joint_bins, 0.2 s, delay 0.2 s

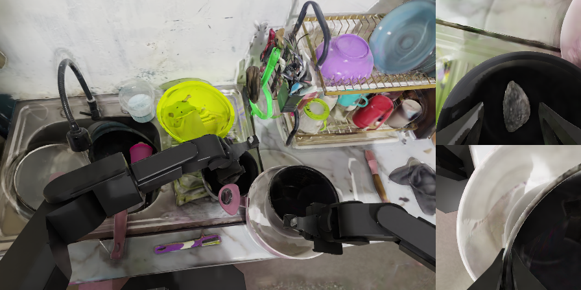R joints -52 96 79 -127 -54 38 45, 192 -341 143, 7 22 -97, 97 -23 2, 6. L joints 56 6 -79 67 55 -7 -61, 416 -217 64, 9 -47 -88, -98 -22 2, 60. Camera 119 -74 823, 43 -12 -89, -14 -99 7

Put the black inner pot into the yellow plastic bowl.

122 121 109 129 95 129 158 0 126 113 132 156 127 146 122 154
